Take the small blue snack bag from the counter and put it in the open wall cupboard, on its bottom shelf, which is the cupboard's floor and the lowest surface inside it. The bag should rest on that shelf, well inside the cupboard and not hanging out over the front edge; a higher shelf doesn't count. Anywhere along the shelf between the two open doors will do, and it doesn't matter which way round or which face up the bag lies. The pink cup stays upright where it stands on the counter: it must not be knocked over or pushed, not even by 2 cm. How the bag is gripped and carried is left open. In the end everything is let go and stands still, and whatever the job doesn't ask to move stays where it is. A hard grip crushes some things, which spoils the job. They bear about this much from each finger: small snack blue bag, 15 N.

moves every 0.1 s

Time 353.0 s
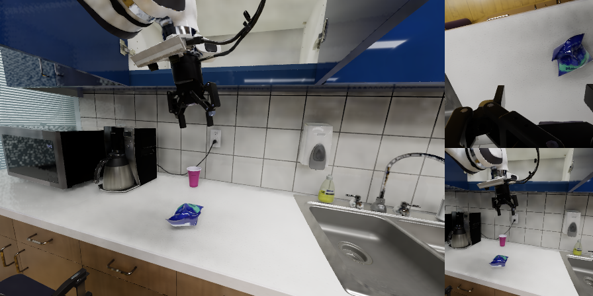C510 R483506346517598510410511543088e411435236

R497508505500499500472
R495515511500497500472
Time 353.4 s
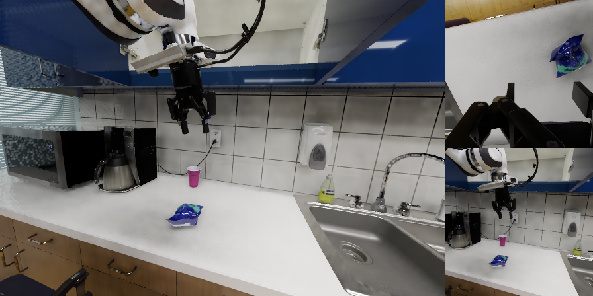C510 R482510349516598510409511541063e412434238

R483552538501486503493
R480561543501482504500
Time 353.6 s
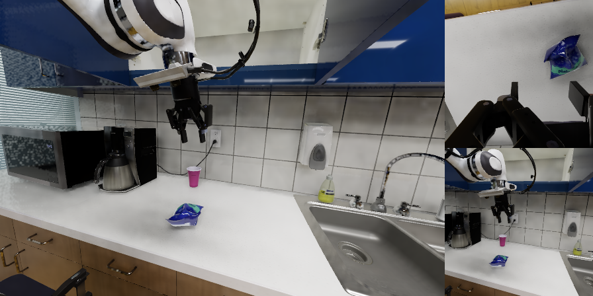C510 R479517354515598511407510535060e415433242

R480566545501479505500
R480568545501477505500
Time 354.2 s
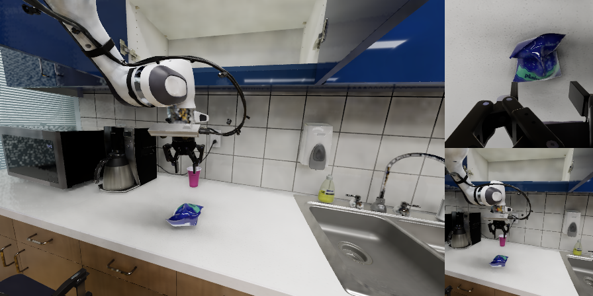C510 R470548371503599514400503501060e425429265

R491567535501481503500
R494561532501485503500
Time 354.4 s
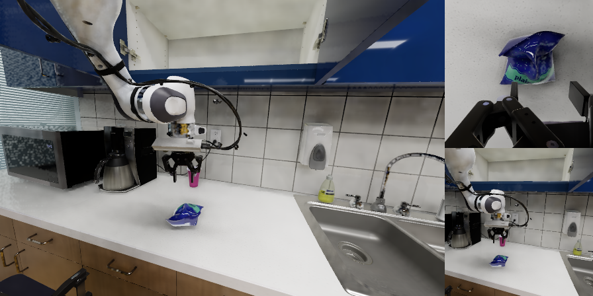C510 R467558375500599514400501492060e427430275

R500549526501489501500
R503540522501493500500
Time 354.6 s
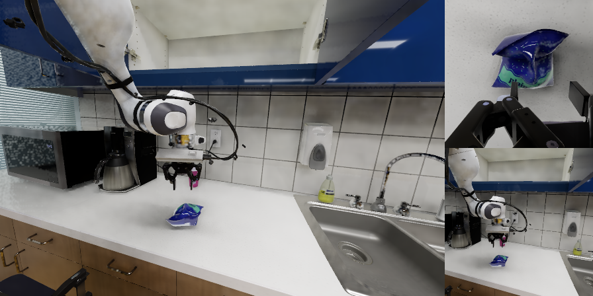C510 R466566377498599513401500487060e429431283

R504527517501496500500
R504518514
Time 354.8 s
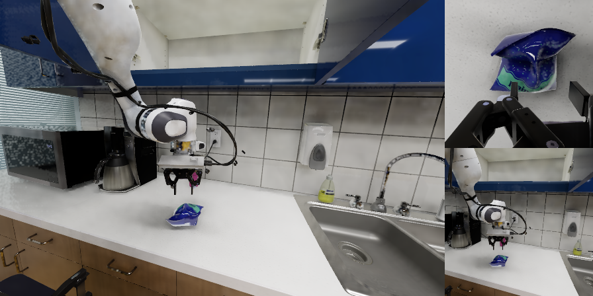C510 R466571379498599513401500485060e429433289

R503508511
R503502510
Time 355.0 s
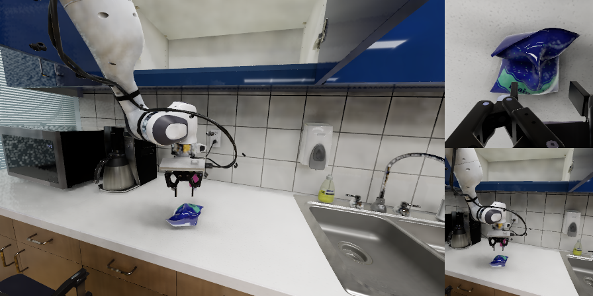C510 R467573379498599512401500485060e430433291

R502499508
R501498508
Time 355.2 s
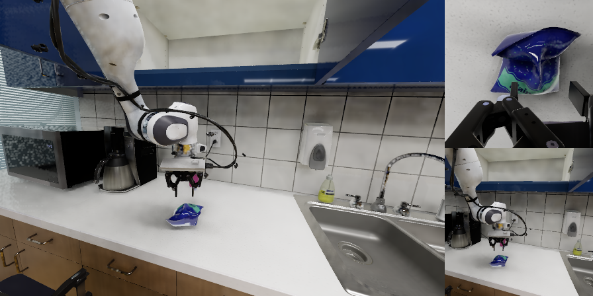C510 R467573379498599512401500485060e430434291

R501498507
R501498507
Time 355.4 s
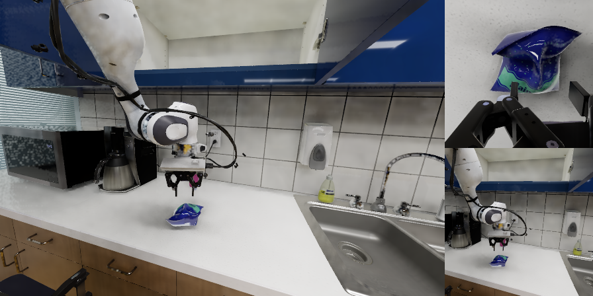C510 R467573380498599513401500485060e430434291

R501498506
R500499504
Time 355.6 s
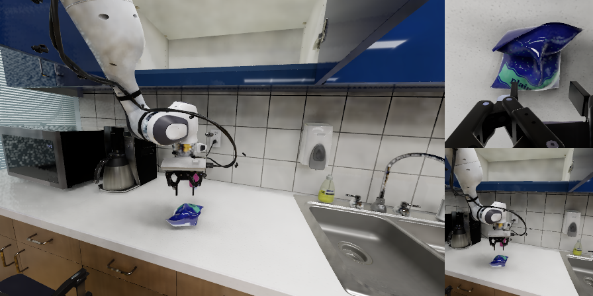C510 R467572381497599514401500484060e430434291

R500500502
hold
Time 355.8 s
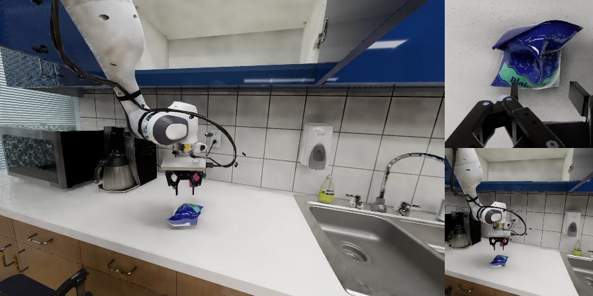C510 R467572381498599514401500484060e430434291

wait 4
R501510500
R501520501
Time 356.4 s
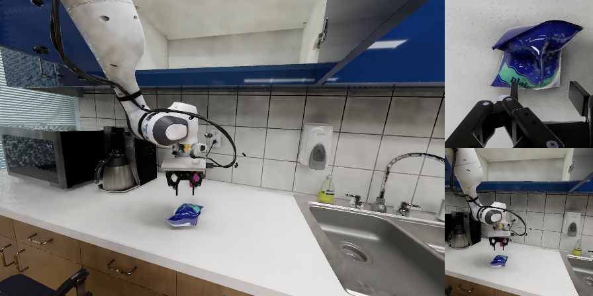C510 R467573381497599515401500484060e430434292

R500536502
R499548503
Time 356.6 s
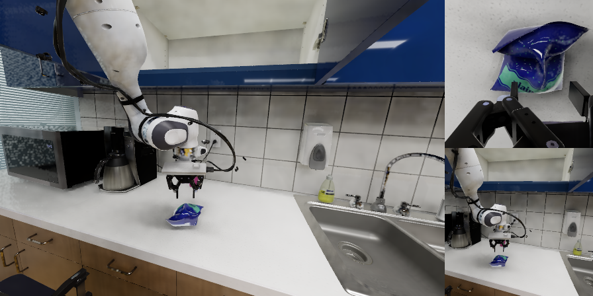C510 R467577381497599515401500485060e430435296

R498549505
R499545506
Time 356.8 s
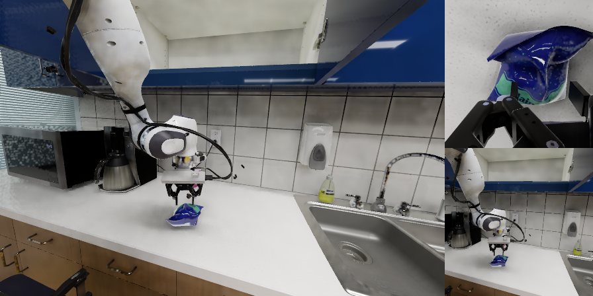C510 R467585381498599515401500485060e430438302

R500532506
R502521505
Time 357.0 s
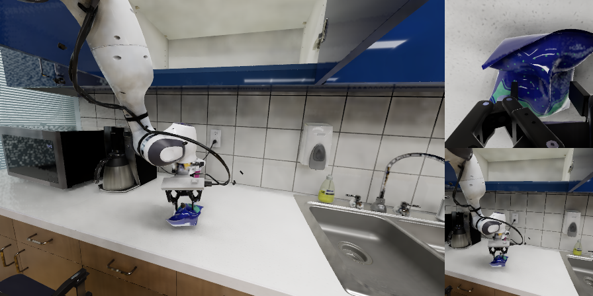C510 R466590382498599514401500484060e431441306

R502510505
R501503504
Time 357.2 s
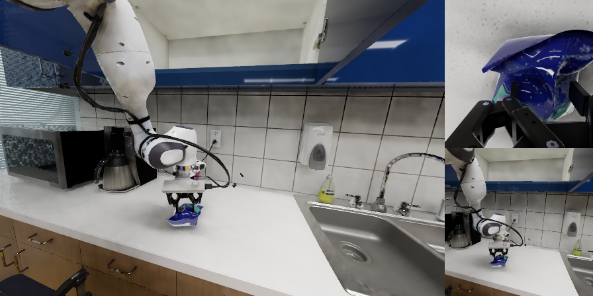C510 R467592382498599514401501484060e432442308

R499500503
R498499502
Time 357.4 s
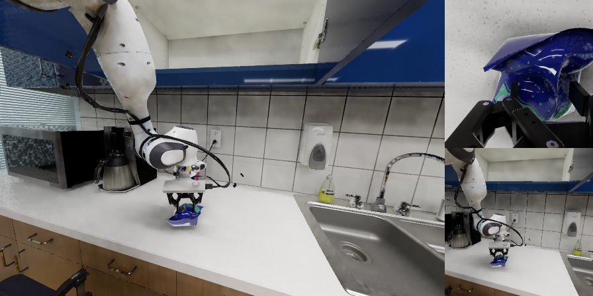C510 R467592383498599514401501484060e432442308

R498499501
hold
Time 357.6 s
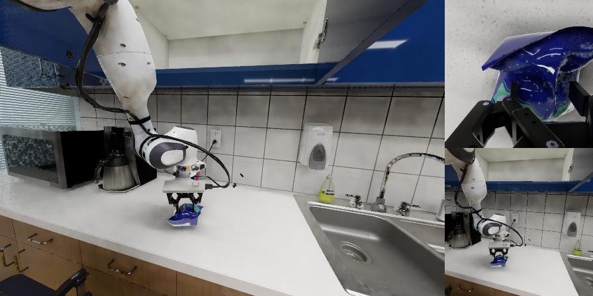C510 R467592383498599514401500484060e432442308

hold
hold
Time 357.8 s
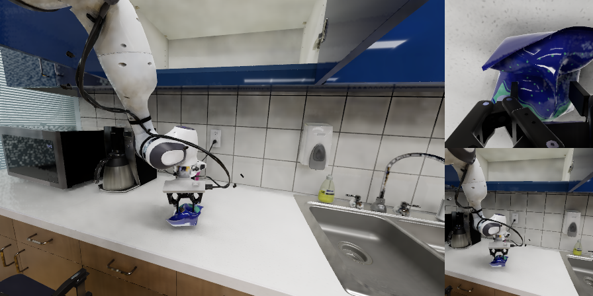C510 R467592383498599514401500484060e433442308

hold
R499499500500500500460
